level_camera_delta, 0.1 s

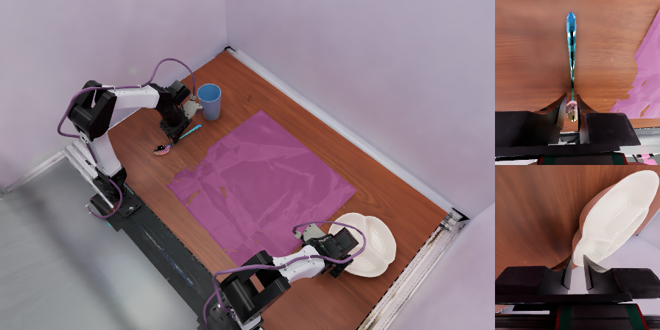R 294 1150 334, 37 88 30, 67 -48 57, 22. L -268 1169 809, 15 98 12, 67 -1 -74, 17. Camera 1192, 0 86 51, 100 0 0

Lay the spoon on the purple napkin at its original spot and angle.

R489512497498499503478 L497507496500501501483
